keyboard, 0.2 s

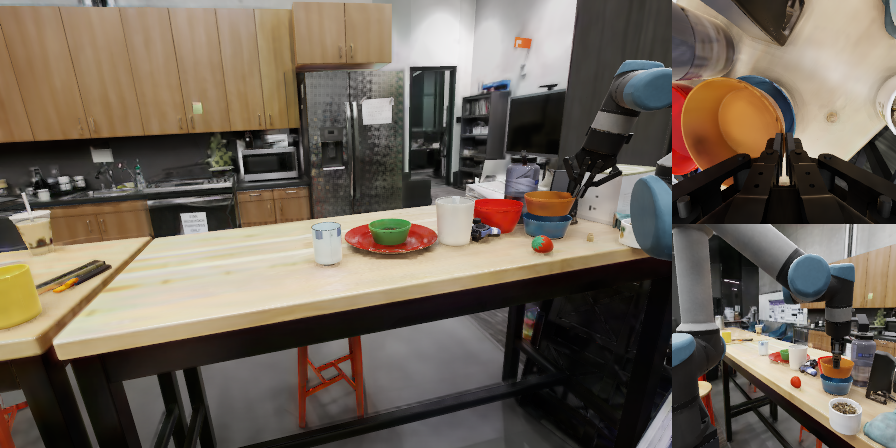R 617 200 829, -20 97 17, 72 26 -65, 3. Camera 327, -2 29 96, 100 6 0

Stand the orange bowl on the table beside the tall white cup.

> r1 x3
